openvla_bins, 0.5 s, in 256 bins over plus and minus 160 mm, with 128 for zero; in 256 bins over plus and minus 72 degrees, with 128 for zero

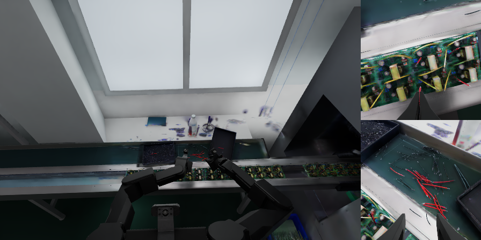R 185 258 1202, -52 -9 85, 78 -46 42, 33. L 31 317 1167, 14 47 87, 97 10 -20, 0. Camera 1141, -2 -70 -72

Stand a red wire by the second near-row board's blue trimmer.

130 127 129 128 131 131 86 132 156 138 128 124 127 0
